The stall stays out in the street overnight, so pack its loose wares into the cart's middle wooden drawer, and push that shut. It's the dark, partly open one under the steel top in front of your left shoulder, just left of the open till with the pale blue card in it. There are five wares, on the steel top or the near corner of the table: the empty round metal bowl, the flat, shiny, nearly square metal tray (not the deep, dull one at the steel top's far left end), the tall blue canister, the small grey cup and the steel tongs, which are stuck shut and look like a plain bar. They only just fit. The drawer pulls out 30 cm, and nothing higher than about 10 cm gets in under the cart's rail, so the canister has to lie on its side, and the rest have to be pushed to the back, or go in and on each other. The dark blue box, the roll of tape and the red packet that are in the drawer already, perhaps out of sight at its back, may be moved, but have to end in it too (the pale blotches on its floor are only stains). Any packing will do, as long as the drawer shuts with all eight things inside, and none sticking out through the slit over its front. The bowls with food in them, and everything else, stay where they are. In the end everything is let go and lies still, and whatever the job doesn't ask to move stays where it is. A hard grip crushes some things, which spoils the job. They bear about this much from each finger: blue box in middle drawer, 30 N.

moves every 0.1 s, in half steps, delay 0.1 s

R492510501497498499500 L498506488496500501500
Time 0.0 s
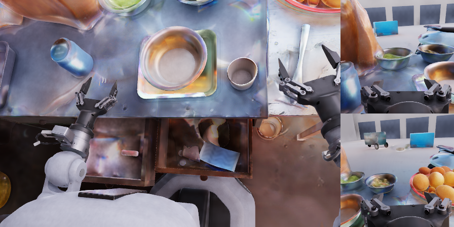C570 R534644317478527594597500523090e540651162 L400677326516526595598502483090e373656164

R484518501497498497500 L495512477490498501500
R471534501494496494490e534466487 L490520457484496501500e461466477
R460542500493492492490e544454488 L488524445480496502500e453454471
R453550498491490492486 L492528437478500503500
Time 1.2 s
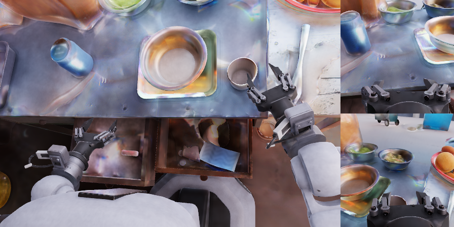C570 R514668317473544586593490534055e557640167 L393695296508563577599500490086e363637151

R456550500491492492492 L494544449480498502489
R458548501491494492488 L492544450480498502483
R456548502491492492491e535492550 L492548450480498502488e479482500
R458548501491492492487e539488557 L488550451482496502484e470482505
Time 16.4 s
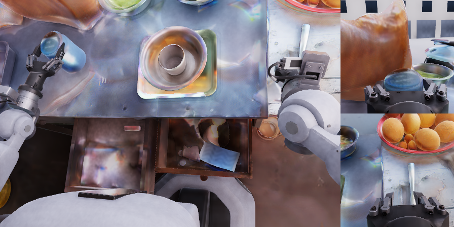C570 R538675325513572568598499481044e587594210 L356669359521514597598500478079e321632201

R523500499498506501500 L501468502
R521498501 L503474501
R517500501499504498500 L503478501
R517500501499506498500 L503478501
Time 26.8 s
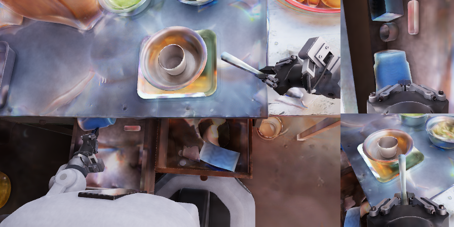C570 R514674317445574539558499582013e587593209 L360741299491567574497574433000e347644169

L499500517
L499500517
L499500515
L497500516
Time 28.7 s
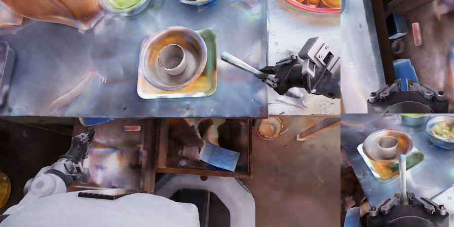C570 R514674317445574539558499582013e587593209 L369719293505571570481569431015e334624166

L537440505492538502512
L537444509492534502518
L536446514493532504513
L543448517495530504512
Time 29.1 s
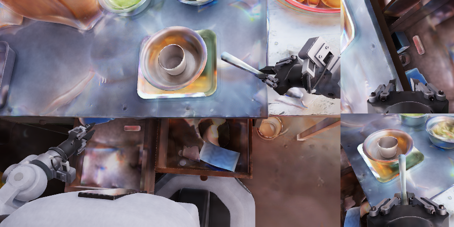C570 R514674317445574539558499582013e587593209 L376708293520576562462564433035e324614173

L545452521495526504507
L550456526497522503500
L550456532499520503500
L555462533500518500500
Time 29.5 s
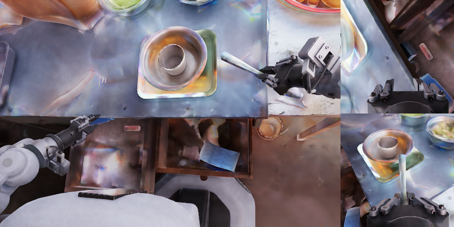C570 R514674317445574539558499582013e587593209 L385700298528579554449560439044e317610185

L558464536500516500500
L559468533498514501500
L558468536501514502500
L557472534501512502500
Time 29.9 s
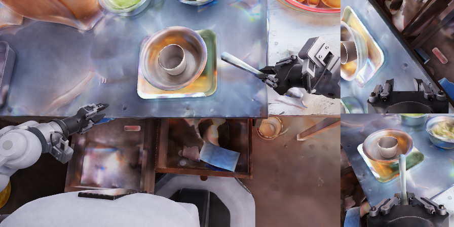C570 R514674317445574539558499582013e587593209 L397693305533580550442559444044e312609203

L557476534501510502500
L557480534501508502500
L565480538501508497500
L568482541501506496500
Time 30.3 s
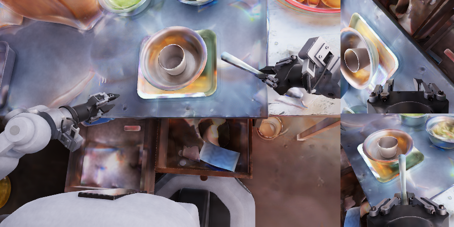C570 R514674317445574539558499582013e587593209 L408689311535581547437557447044e313616218

L564488542
L560490537
L552494530
L542498524
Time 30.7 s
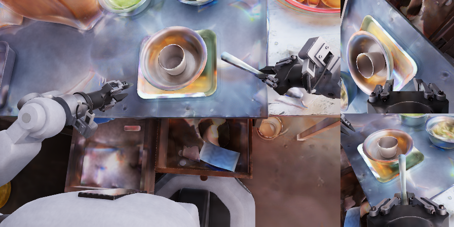C570 R514674317445574539558499582013e587593209 L419687319536581546437558448044e322636226

L525500513
L520500510
L521500512
L521498512
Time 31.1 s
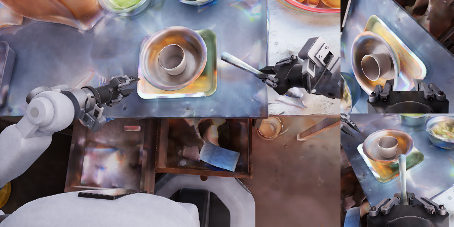C570 R514674317445574539558499582013e587593209 L424687322537581547437558448044e327642231

L518498509
L515500508
L515500508
L515500508
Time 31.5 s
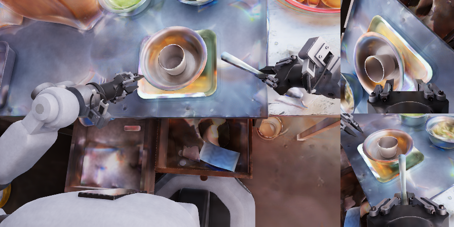C570 R514674317445574539558499582013e587593209 L428687324537581547437558449044e330645234

L515500508
L509500503e502498512
L504500501e496494508
hold
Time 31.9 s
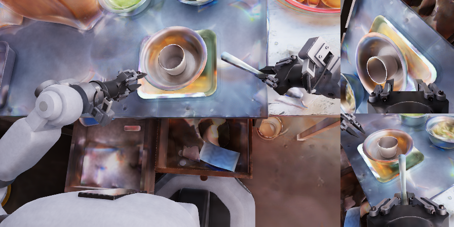C570 R514674317445574539558499582013e587593209 L430687325537581547437558448044e332646237

hold
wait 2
L503512503
L504522507
L510538511
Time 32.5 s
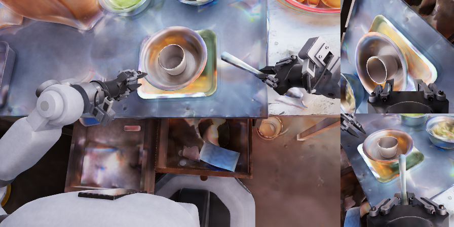C570 R514674317445574539558499582013e587593209 L430688326537580547437559449044e332647237

L515548514
L517550513498500501491
L518544515498500501491
L511524509500502500460
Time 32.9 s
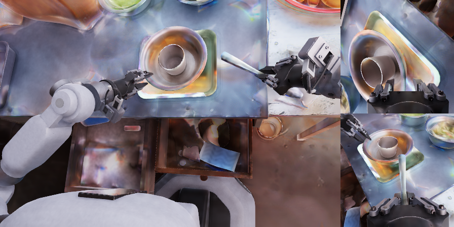C570 R514674317445574539558499582013e587593209 L432696329536580547437558448039e335650238

L503508503500500500462
L500502500500500500476
L499502498500500500489
L499502498500500500489
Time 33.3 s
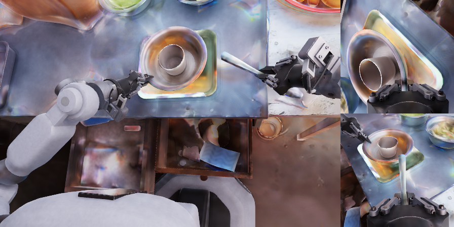C570 R514674317445574539558499582013e587593209 L433698330537580547437559449011e336651238

L499502498498500501489
L499494498
L499486496
L498468494
L498450494
L497440499
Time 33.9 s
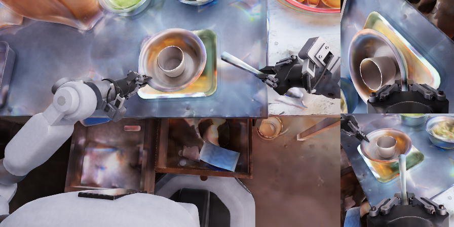C570 R514674317445574539558499582013e587593209 L432696328536582545437557447011e336650239

L499436503
L502456506
L504476507
L504488505
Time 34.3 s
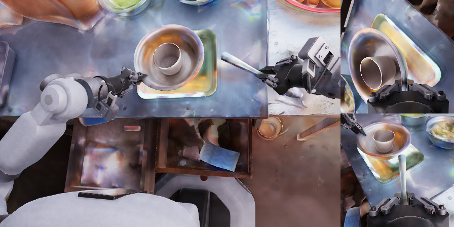C570 R514674317445574539558499582013e587593209 L432688328536582545437557448011e334648240

L504490505
L506490504
L506488504
L503490503
L503494501
hold
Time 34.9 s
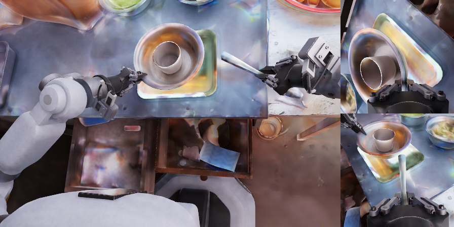C570 R514674317445574539558499582013e587593209 L432687328536581546437558448011e334648240

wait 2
R491502505 L489500493
R483504507 L478500484
R468504512 L459504471
R461506517 L448504462
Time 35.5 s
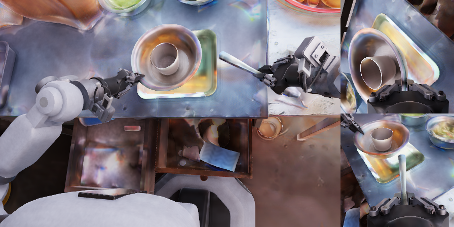C570 R512675318446574539558499582013e587594211 L429686326537581546438558448011e331645237

R456506519 L442504458
R457506518 L442504456
R457506518 L442504456
R457506518 L442504456
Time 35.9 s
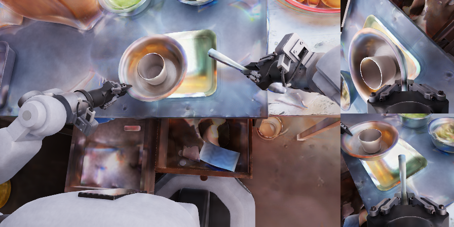C570 R504677322446574539558499582013e587599217 L418686318537580547438559448011e320632226

R456506519 L442504456
R456506519 L442506456
R456508519 L441508454
R458510520 L440510452e505188608
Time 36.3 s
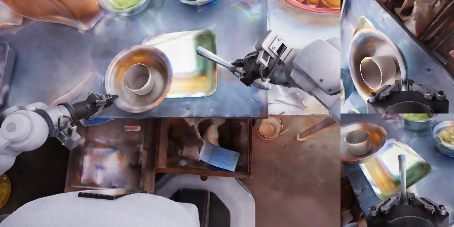C570 R495678326446574539558499582013e585604224 L407686310538579547439560448011e311605221

R454514521 L441516448498504507490
R452518522 L428522441497502509490e543344541
R448520521 L437516447
R446522522 L442512450
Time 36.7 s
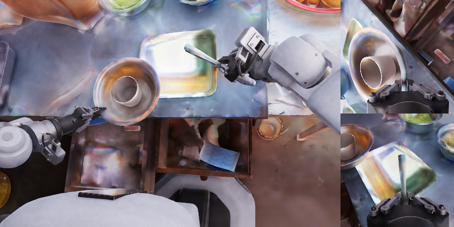C570 R486681330446574540558499582013e583610233 L396687301537580547437559449011e315561233

R444526522e479518553 L444512449
R444528522e478512555 L444512449
R447526524 L444512449
R444526522 L442512450
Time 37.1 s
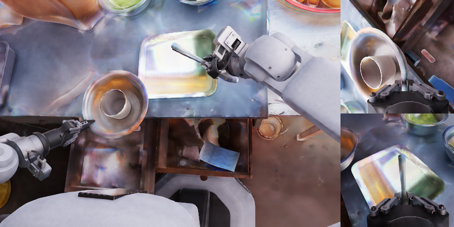C570 R474686335445574540558499582013e578614244 L386689291537580547437559449011e321549234

R444528522 L438512451
R444530520e469510554 L440512452
R448532521e469502554 L442514450
R451532524 L443516447
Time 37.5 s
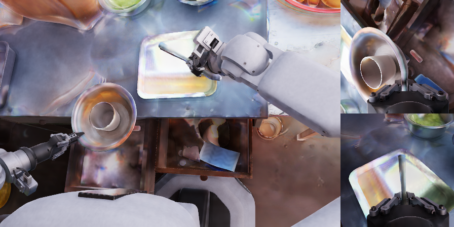C570 R462691340445574539558499582013e571619254 L377690282538580547437559450011e324543235

R456538520 L444520444
R459542517 L446520444
R471548514e473500534 L450524443
R476550512e475494533 L454528441
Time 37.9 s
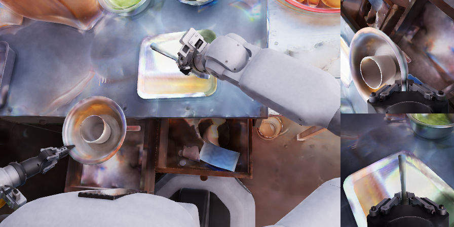C570 R453698344445574539557499582013e565622262 L367693272537580547437559450011e324543237

R490546509 L462534447
R495542504 L466540452
R498526501500502500516 L472548459
R499512498500500500516e497484511 L475554462
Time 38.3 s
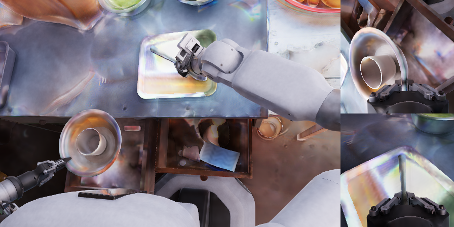C570 R451706345445574540558499582014e561622266 L361699263537580547437559449011e321550237

R498502501500500500513e499474515 L483560472
L487564479
R507482496 L490568489
R514460491 L491568492
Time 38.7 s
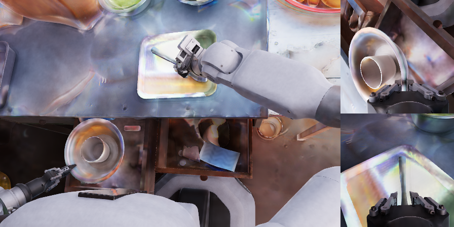C570 R451706345446574540558499582028e562619267 L359711258537580547437559449011e315563234

R525444486 L491564499
R529440480501498502500e537446478 L492562501
R524456484e527450487 L494544500
R532462481503500501507 L494546500
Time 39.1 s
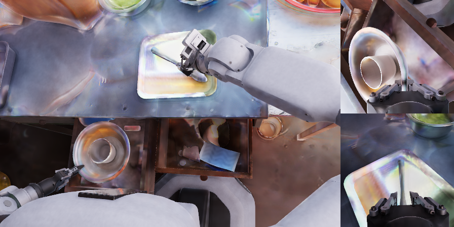C570 R456696343445573540558499582028e567613263 L359724258537580547437559449011e310576229

R541460472501500504507 L494560502
R529474480501500504505 L494542502
R528478483503498503508 L493538504
R539474473503498503507e530464457 L494550506
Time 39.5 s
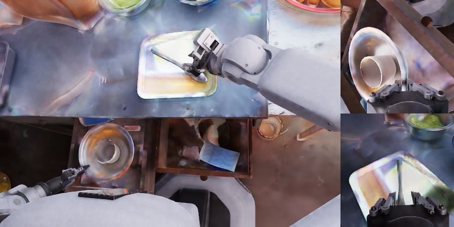C570 R463689339443572541557499582035e574607256 L359733259537580547437558449011e309585226

R556472471503500503510e537460444 L494550502
R552474464502498506507 L490540503
R554478466502500506510 L492522501500500500517
R555478468502500506508 L494508500498500501517
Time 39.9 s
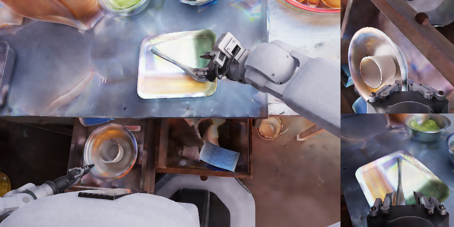C570 R474684333441569542557499582047e580601244 L359741260537580547437559449012e309592223

R552476466504500505511 L485484486499500503513
R555476469504500505507 L480464477
R545480471502500506510 L489450485
R543482476501500504507 L501442504
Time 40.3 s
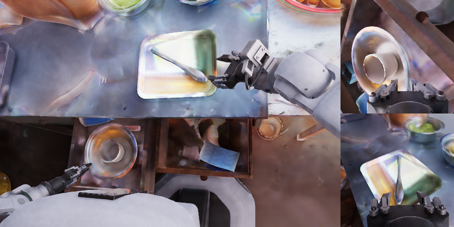C570 R485679326438566543556499583059e585597230 L357735259537580548437559449026e309587225

R532484477501500504505 L509444516
R537482479503500503508 L513446521498504501500
R540480474504500505507 L515444527
R534486483 L509456522500504500500
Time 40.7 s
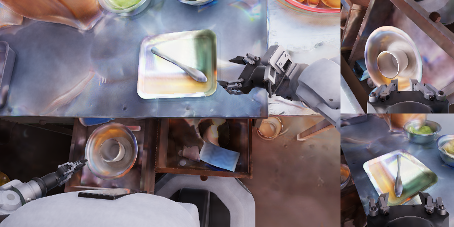C570 R493675321436563544556499583069e587594219 L360723263537580547437559450026e310576229

R534486481501500504507 L519462525500506500500
R538480475502498506507 L522460535501508502500
R536486482501502504505 L519466534502506499500
R539484483503502503507 L521474531502508499500
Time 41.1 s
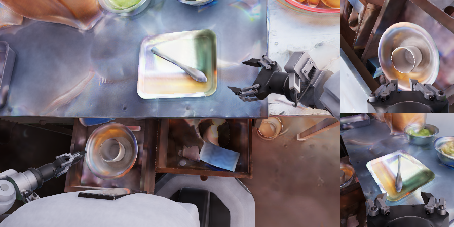C570 R501672317434561544555499583077e587592209 L365715270540579546435560453026e313567232

R546476474504500505506 L525472538501512502500
R557474473504500505510 L533466550503514501500e510474511
R557474475504500505508 L533466550504514501500
R536486486503502503505 L531470545503516501500
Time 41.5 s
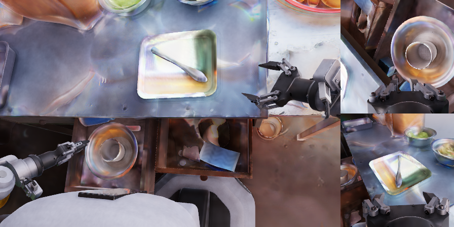C570 R510668311432558545554499584087e586589200 L371708279544578544432561460026e314563233

R513496500 L531472545503516501500
L532470553504514501500
L533472550504514499500
L532478553504516499500
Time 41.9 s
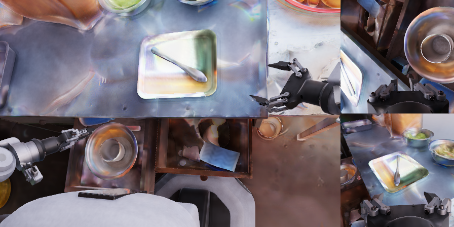C570 R514666310432557546555498584089e586588196 L379702289549577541428562469026e315561233

L531484555503516501500
L530486560503514501500
L532488561504514501500
L530494562504514501500
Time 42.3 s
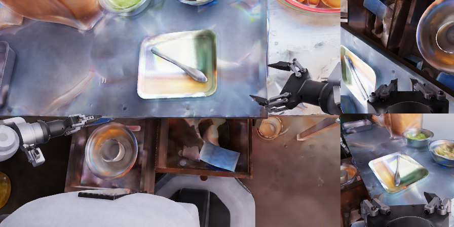C570 R513666310432557546555499583089e586588196 L388698300555576536426563479026e312569230

L530498560502514499500
L529498564504512499500
L528498567504512499500
L530494568504512499500
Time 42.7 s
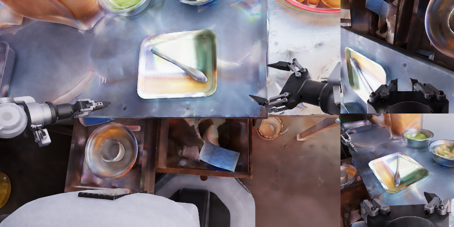C570 R513666310432557546555499583089e586588196 L396697310559575529424564489026e309592224

L533490576506512498500
L535494571504512499500
L534500565502510499500e523550564
L531506564502508499496e513506578
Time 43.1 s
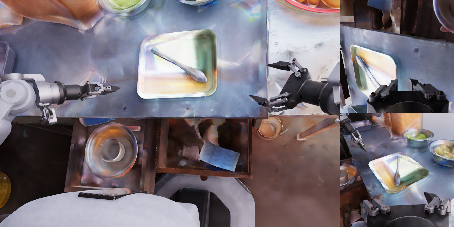C570 R513666310432557546555499583089e586588196 L404695323563574525424565499026e315622225

L526512561501506502500
L525518553
L522516543498502501500
L516516535e513496546
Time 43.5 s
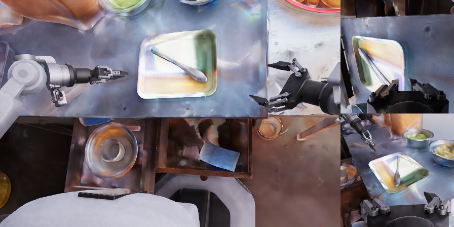C570 R513666310432557546555499583089e586588196 L411696335564573523425566503023e318624239

L502514520
L502514514
L505514515
L505512515e504486526
